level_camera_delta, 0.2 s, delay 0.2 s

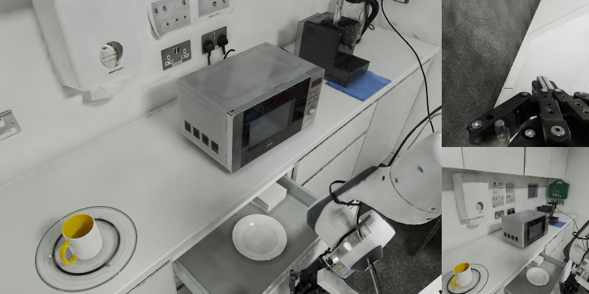R 184 954 443, -62 75 -24, -78 -56 27, 0. Camera 862, 0 66 75, 100 0 0

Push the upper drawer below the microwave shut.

R483500518500502501500
